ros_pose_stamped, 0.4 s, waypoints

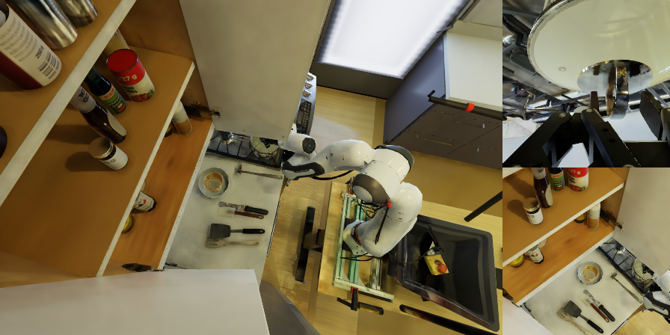R 584 -382 200, 59 -38 -71, 55 84 0, 45. Camera 506 251 1352, 9 -35 -93, -97 -25 0
pose: {position: {x: 0.5843, y: -0.3819, z: 0.2001}, orientation: {x: 0.263, y: 0.887, z: -0.108, w: 0.364}}
gripper: {position: 0.0447}

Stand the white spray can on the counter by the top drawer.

pose: {position: {x: 0.5762, y: -0.3778, z: 0.2067}, orientation: {x: 0.267, y: 0.885, z: -0.110, w: 0.364}}
